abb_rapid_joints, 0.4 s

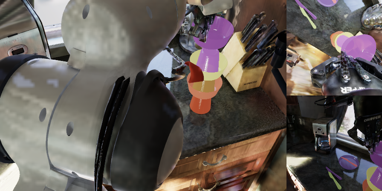R joints -43 -12 2 -115 -1 119 99, 433 -373 353, 18 -20 -96, 62 -74 27, 2. Camera -201 -12 860, 67 -20 -72, -29 -96 0
MoveAbsJ [-43.0,-12.2,2.5,-115.2,-0.8,119.4,98.9], vmax, fine, tool0;
g_MoveTo 2.2;

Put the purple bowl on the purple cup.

MoveAbsJ [-43.4,-8.6,2.8,-113.3,-1.7,120.7,99.4], vmax, fine, tool0;
g_MoveTo 0.1;
